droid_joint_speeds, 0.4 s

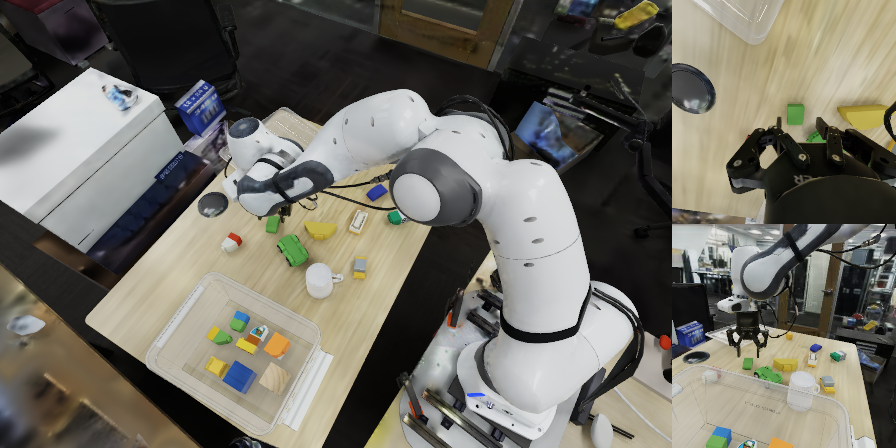R joints -19 45 22 -92 -18 132 -108, 681 -8 49, -3 1 -100, -88 -47 2, 63. Camera 203 311 939, 31 -40 -86, -79 -61 0

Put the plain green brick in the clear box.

[0.00, -0.01, -0.02, -0.11, -0.01, 0.12, 0.03, 0.28]
